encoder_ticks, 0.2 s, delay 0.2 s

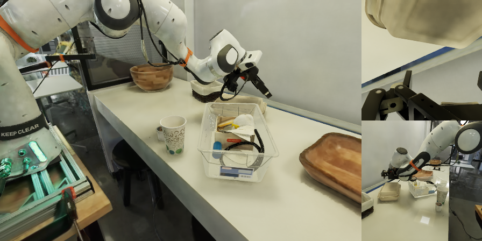R joints -13 65 -14 -65 -22 169 52, 849 -333 112, 55 -43 -72, 69 72 10, 88. Camera 28 -699 410, 57 68 -46, 75 -66 -5
1901,2783,1891,1313,1793,3974,2635,88

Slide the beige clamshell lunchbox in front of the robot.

1900,2791,1890,1322,1796,3974,2632,88
